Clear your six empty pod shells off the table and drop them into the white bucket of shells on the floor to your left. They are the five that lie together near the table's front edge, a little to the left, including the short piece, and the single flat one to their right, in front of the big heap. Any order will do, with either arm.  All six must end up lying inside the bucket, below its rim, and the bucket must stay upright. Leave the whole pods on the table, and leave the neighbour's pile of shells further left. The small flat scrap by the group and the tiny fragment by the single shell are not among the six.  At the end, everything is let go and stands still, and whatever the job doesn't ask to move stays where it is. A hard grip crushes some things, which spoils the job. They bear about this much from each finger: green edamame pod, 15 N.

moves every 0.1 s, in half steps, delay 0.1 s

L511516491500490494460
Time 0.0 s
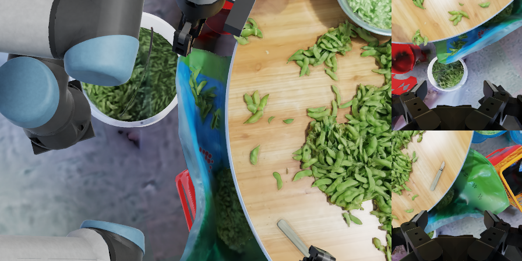C579 R535690225501600500461500408085 L500695332495600500459498409085

L523534480502480488460
L544570459501458490460
L557594446501446496460
L563614440499436502476
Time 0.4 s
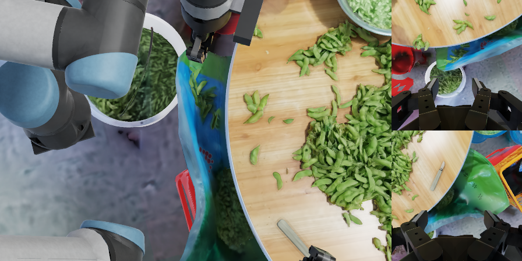C579 R535690225501600500461500408085 L506703328501600500475500403047

L563618440499436502485
L560622441499434502500
L558626443499434502500
L552628447501434503500
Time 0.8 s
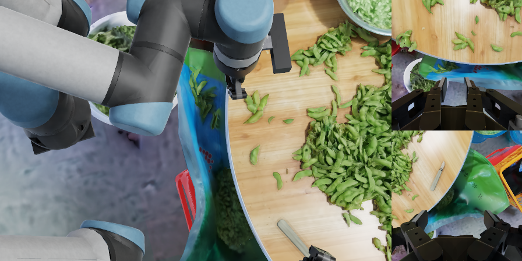C579 R535690225501600500461500408085 L518723317501600500516500401027

L549632450501434503500
L540626458501438503500
L534622465499442502500
L520588477499458502500
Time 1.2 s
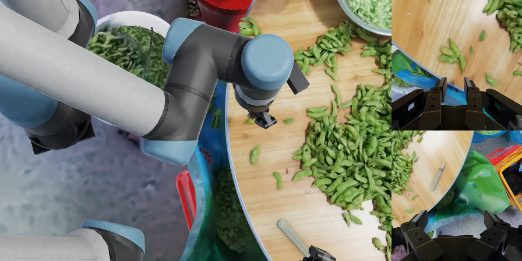C579 R535690225501600500461500408085 L527746308500600500554500416027

L511562485500472500500
L500528494502488501500
L497516497
L494506500
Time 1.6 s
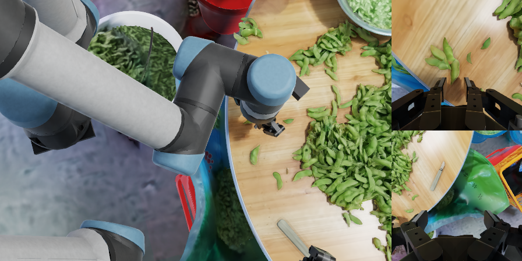C579 R535690225501600500461500408085 L530756306501600500568500426027

L496504501
L496504501
L496502501
hold
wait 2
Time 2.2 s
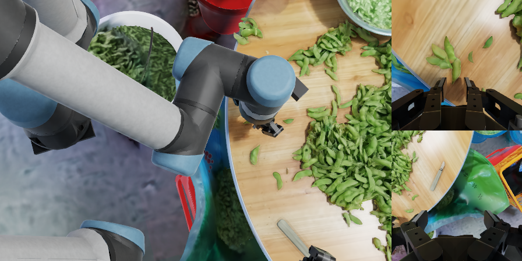C579 R535690225501600500461500408085 L529756306500600501568500426027

hold
L502512501
L504526501
L504532501
L502528501
L499518502
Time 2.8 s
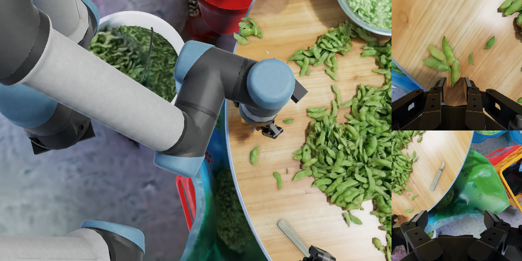C579 R535690225501600500461500408085 L530760306500600501568500426027

L499514502
L499506502
hold
hold
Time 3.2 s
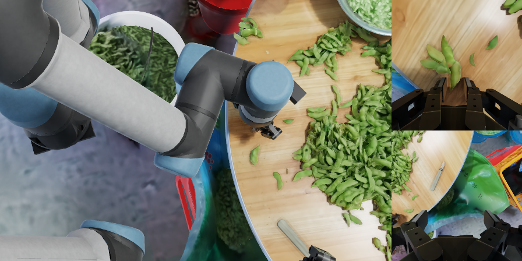C579 R535690225501600500461500408085 L530763306500600501568500426027

hold
L501500503498500499472
L501500503498500499472
L500500500500500500474
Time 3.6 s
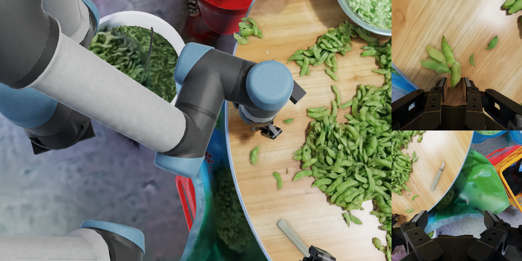C579 R535690225501600500461500408085 L530762306500600500568500426019

L498500499500500500487
L494500492500500500487
L488498484499500502487
L486488483
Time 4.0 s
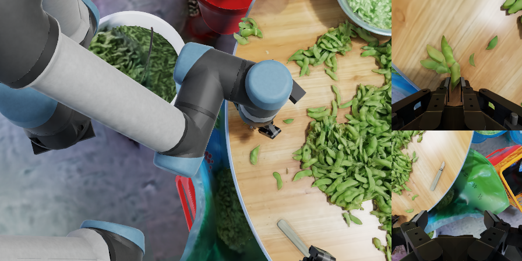C579 R535690225501600500461500408085 L530762305500600500568500426013

L500500500500500500490
L500500500
L508504513
L501496503
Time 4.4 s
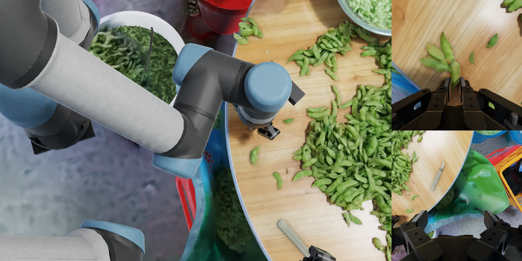C579 R535690225501600500461500408085 L529762305500600501568500426013

L497486491
L491476481
L493454483
L499442491
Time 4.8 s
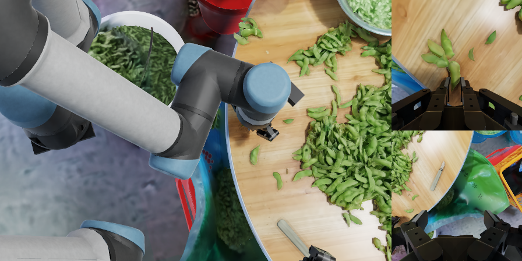C579 R535690225501600500461500408085 L528760304500600501568500426013

L503454499
L503478499
L503494499
L503496499
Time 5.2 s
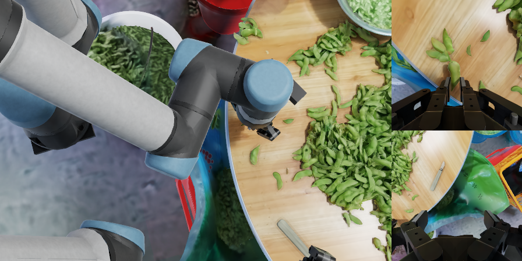C579 R535690225501600500461500408085 L528754303500600501568500426013

L503496499
L503496499
L503496499
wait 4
L484498518497506501490
L468496536497512501490
L435494574499524502490
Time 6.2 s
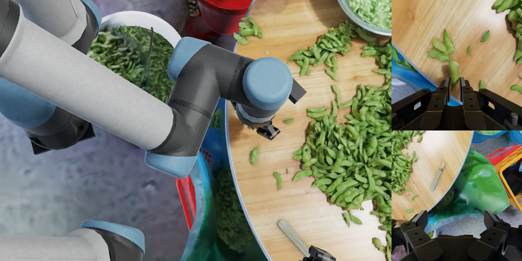C579 R535690225501600500461500408085 L527753305500600500566500425013

L415496597500530500490
L395504616500536500490
L393512615500536500490
L392524613500536500490
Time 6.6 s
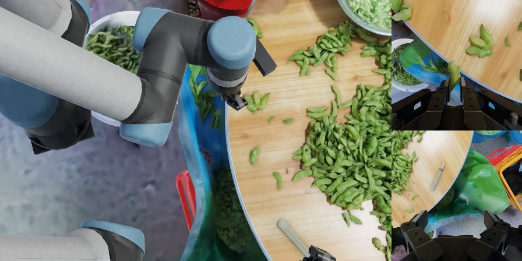C579 R535690225501600500461500408085 L511753322500600499551499414013

L392532611500536500490
L389546606500536500490
L390552604500536500490
L392566596500536500490
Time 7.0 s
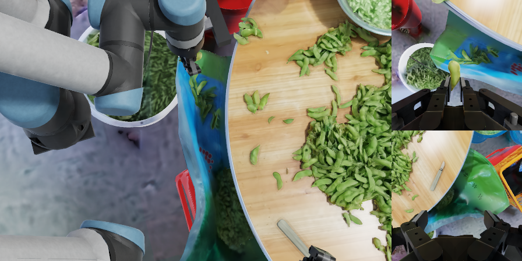C579 R535690225501600500461500408085 L492759342500600499529499404013

L392574592500536500490
L394588584502538501490
L395594581502538501490
L398604571499536502490
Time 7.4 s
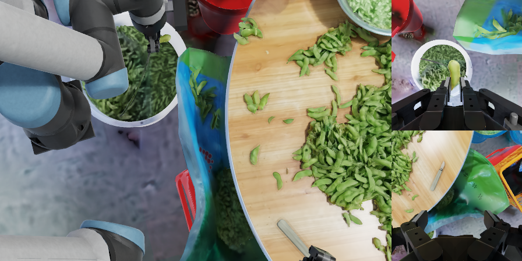C579 R535690225501600500461500408085 L473772358501600500506500400013

L399608567499536502490
L402616558499536502490
L406620554499536502490
L415618543499534502490
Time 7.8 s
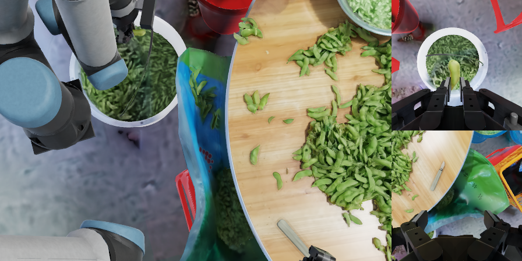C579 R535690225501600500461500408085 L456792371501600500483500402013

L423612539499532502490
L445582523500524500490
L462558515499516502490
L484526505500506500514
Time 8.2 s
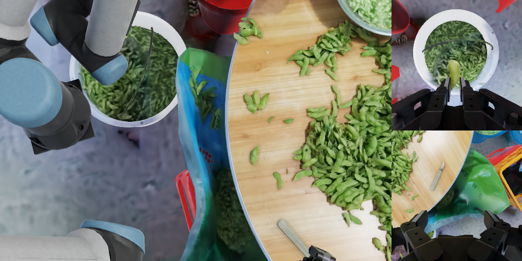C579 R535690225501600500461500408085 L444810377500600500465500406013

L491514501499502502514
L496502499500498500514
L497502497499500502506
hold
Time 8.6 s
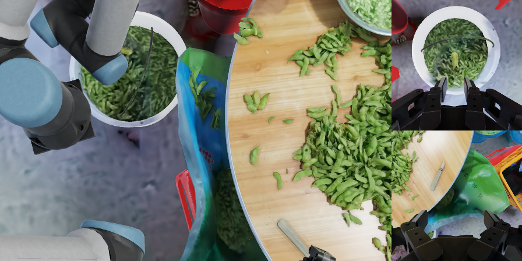C579 R535690225501600500461500408085 L443812378500600500463500407027

L497502497
hold
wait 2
L508480494500506500500
L518460489500510500500
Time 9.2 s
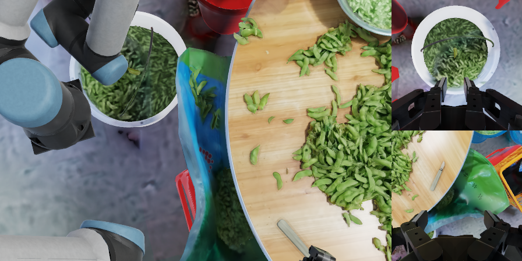C579 R535690225501600500461500408085 L443812377500600500463500407027

L541422477500522500500
L558398468500530500500
L573380460501538498500
L578380457501538498500
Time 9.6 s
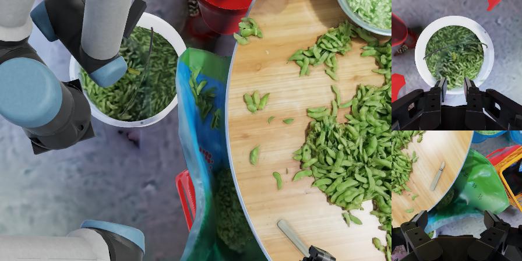C579 R535690225501600500461500408085 L450798373499600500450499413027

L586388453501538498500
L591392451501536498500
L596400446501536498500
L601404444501536498500
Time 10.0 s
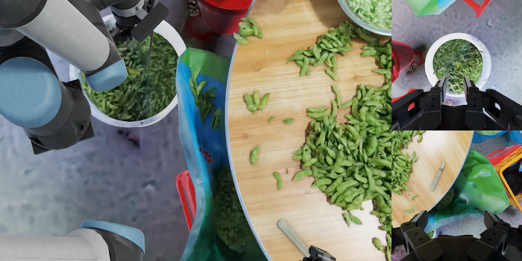C579 R535690225501600500461500408085 L465778364499600500431499427027

L609416440500538500500
L611424438500538500500
L617436434501538498500
L621442433501536498500
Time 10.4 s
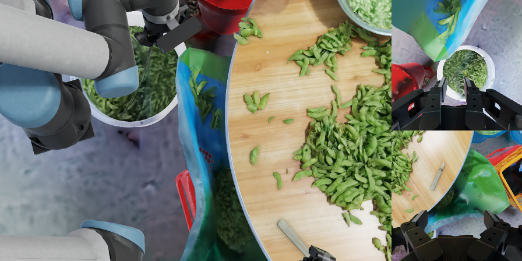C579 R535690225501600500461500408085 L484764353499600500416499446027

L625456430501536498500
L627464429500538500500
L626478424498538499500
L628486425498538499500
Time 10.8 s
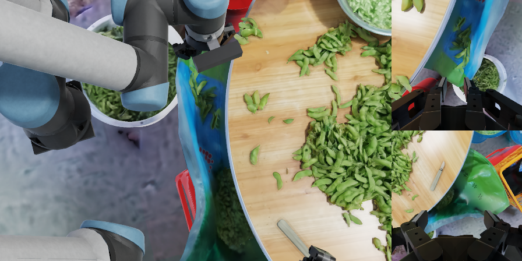C579 R535690225501600500461500408085 L507756341500600500406500466027

L621498429500534500500
L613504435500534500500
L580506452500524500500
L554504467500518500500
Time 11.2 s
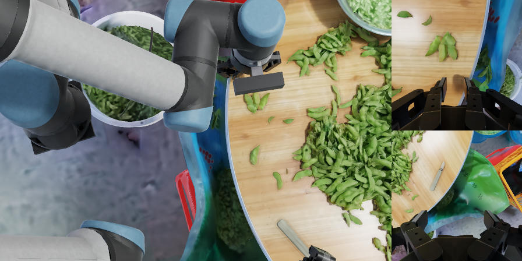C579 R535690225501600500461500408085 L528756329500600500401499487027

L524502484500506500500
L511500493
hold
hold
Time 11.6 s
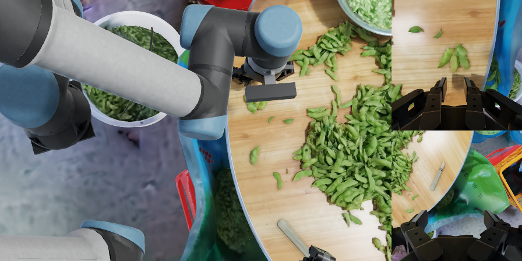C579 R535690225501600500461500408085 L532756326499600500400499492027

hold
L501512498
L501528496501498498500
L501534496
L501530498
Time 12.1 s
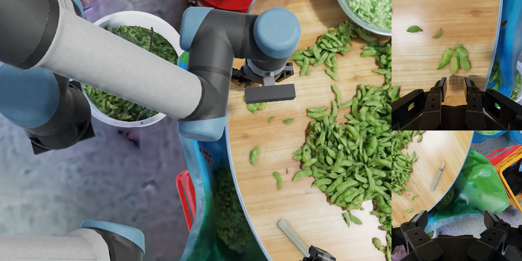C579 R535690225501600500461500408085 L533759325500600500400500491027

L498520499
L498514499
L499506497
L500504494
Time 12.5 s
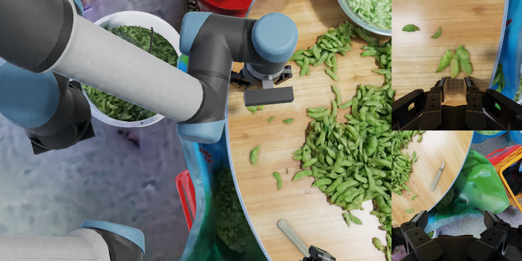C579 R535690225501600500461500408085 L533762325500600500400500491027

L500502485
L500502479
L500502479
L500502481
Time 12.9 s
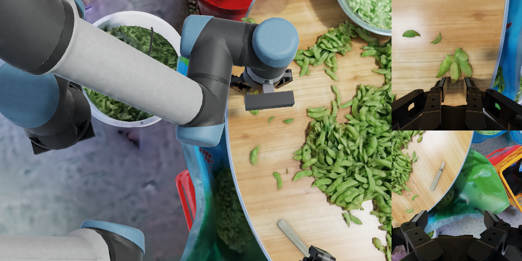C579 R535690225501600500461500408085 L533762323500600500400500491027

L499502489
L500502494
L501500498500500500473
L499500497500500500473
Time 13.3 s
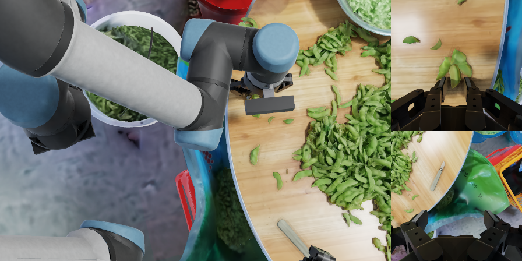C579 R535690225501600500461500408085 L533763321500600500400500491027

L499500497500500500474
L500500500500500500488
L499498510500500500487
L497498522500500500487
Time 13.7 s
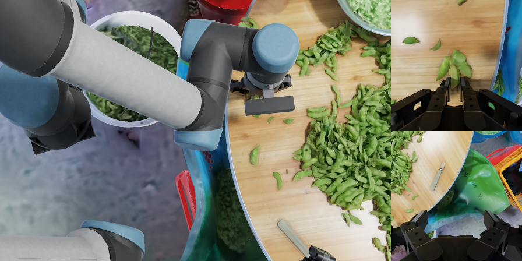C579 R535690225501600500461500408085 L533763321500600500400500491013

L497488524
L498478518
L500454508
L501440504
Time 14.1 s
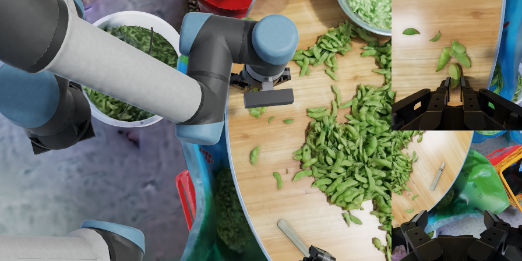C579 R535690225501600500461500408085 L532760324500600500400500491013

L502454501
L504480501
L504498501
L501498503
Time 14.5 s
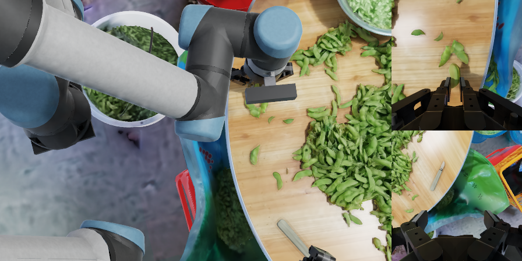C579 R535690225501600500461500408085 L532754325500600500400500491013

L501498503
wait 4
L482496511500498500490
L461494524500496500490
L422494547500492500490
L394496563500490500490
L376502575500488500490
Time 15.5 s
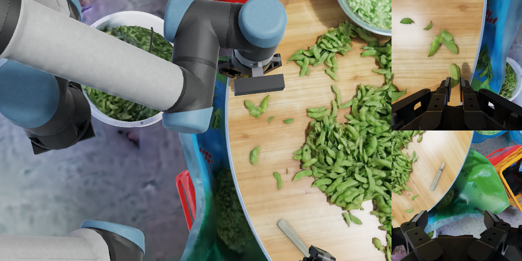C579 R535690225501600500461500408085 L524753330500600500401500488013

L374508576500488500490
L374524576500486500490
L374532574500486500490
L379546571500488500490
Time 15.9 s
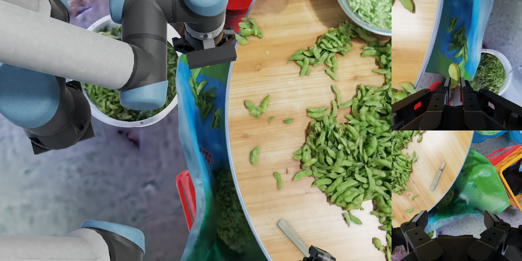C579 R535690225501600500461500408085 L501755344500600500402500479013

L382552570500488500490
L385566567500488500490
L388572564499488502490
L394586559499488502490
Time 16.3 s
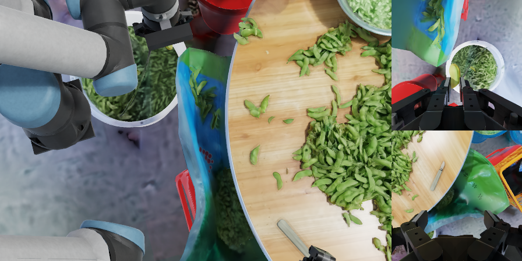C579 R535690225501600500461500408085 L480765357501600500404501472013

L397592556499488502490
L402602551500486500490
L405606548499488502490
L413614544499488502490
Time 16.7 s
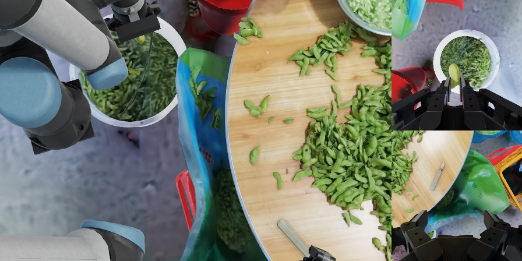C579 R535690225501600500461500408085 L462782367501600500407501464013

L415618543497488501490
L426614536498488499490
L434610532500488500490
L456580520499492502490
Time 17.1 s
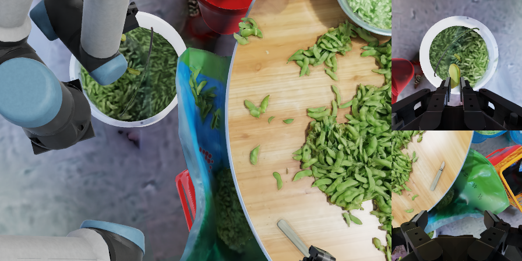C579 R535690225501600500461500408085 L448803375501600500410501457013

L469556513
L488522505500498500515
L494512500500500500515
L499502497500500500515
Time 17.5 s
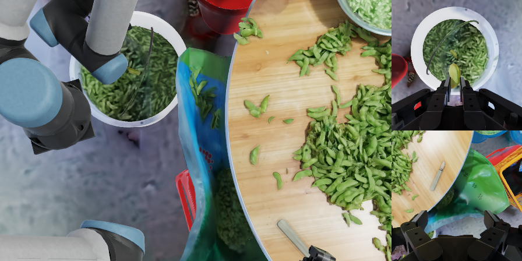C579 R535690225501600500461500408085 L443812378500600500411500455017

L499502497499500502506
hold
hold
hold
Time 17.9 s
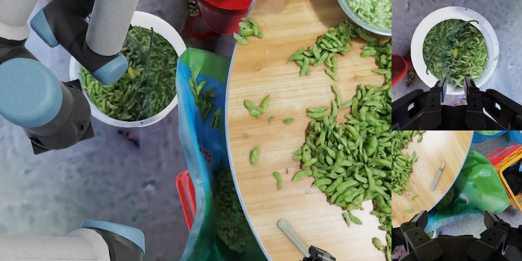C579 R535690225501600500461500408085 L443812378500600500411500454028

hold
L508480494500498500500
L520462489
L545422476500492500500
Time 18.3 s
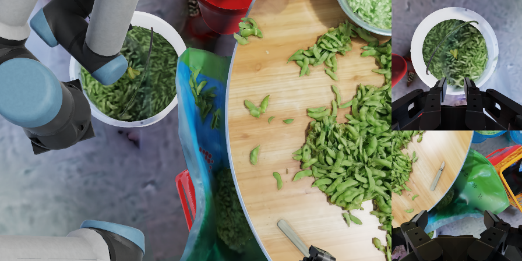C579 R535690225501600500461500408085 L444810377500600500411500454028

L563398467500490500500
L578380457501486498500
L581382456501488498500
L587388450501488498500
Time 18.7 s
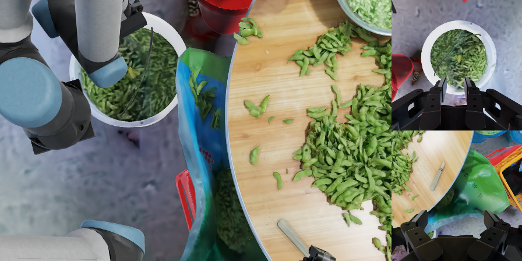C579 R535690225501600500461500408085 L455793371499600500414499448028

L590392446500488500500
L597402438501488498500
L600406435501488498500
L604416428501488498500
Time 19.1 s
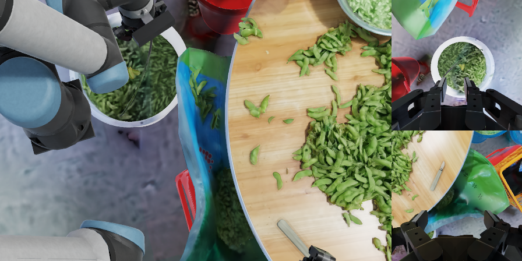C579 R535690225501600500461500408085 L471774361499600500419499442028

L609422427500486500500
L613436420500486500500
L614444416501488498500
L615458412501488498500
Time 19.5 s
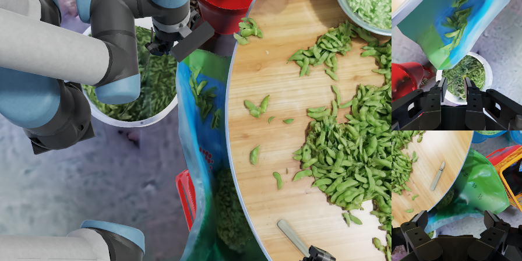C579 R535690225501600500461500408085 L490761347499600500424499435028

L616464410501488498500
L617478407500488500500
L618486405500488500500
L608498410500488500500
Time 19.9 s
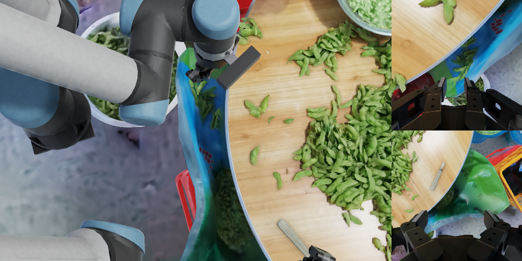C579 R535690225501600500461500408085 L511755331500600500429500430028

L602504414500488500500
L572506438500492500500
L551506457
L521502481
